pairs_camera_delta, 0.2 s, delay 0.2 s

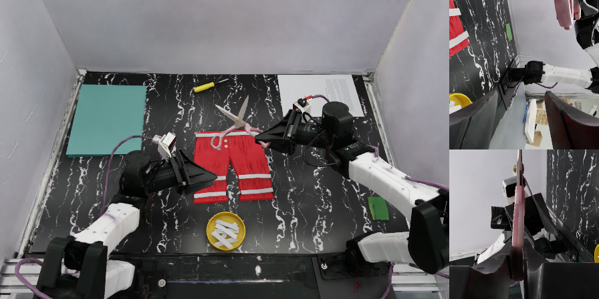R 95 -31 846, -92 -19 34, 18 58 80, 9. L -40 74 856, 91 -26 33, 22 -38 -90, 52. Camera 945, 2 -53 -85

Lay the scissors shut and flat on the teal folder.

R: grip=-9 | L: position x=-27 y=-36 z=-9 rotation rx=-7.4 ry=+7.9 rz=-18.8 grip=+9
